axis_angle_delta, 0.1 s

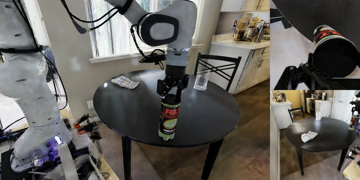R 417 -307 209, 0 0 -100, 97 -23 0, 77. Camera -7 -556 503, 59 66 -47, 74 -67 -1

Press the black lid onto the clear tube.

position: -0.2 0.1 -0.3; rotation: 0.45 0.65 0.62 0.5; gripper: 8.8
